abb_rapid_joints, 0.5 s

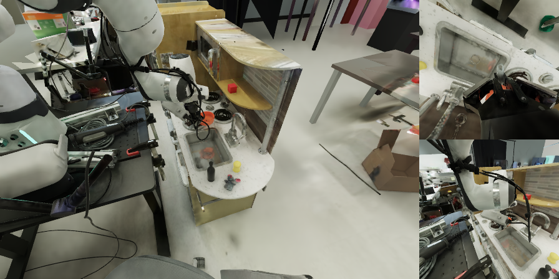R joints -26 56 25 -115 -72 162 29, 543 76 71, 10 4 -99, -48 88 -1, 19. Camera 431 -603 662, 19 68 -71, 96 -27 0
MoveAbsJ [-25.7,55.9,24.8,-115.0,-71.7,162.0,29.0], vmax, fine, tool0;
g_MoveTo 19.2;

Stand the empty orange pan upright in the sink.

MoveAbsJ [-41.6,60.5,32.3,-112.0,-66.5,155.1,-14.7], vmax, fine, tool0;
g_MoveTo 0.1;
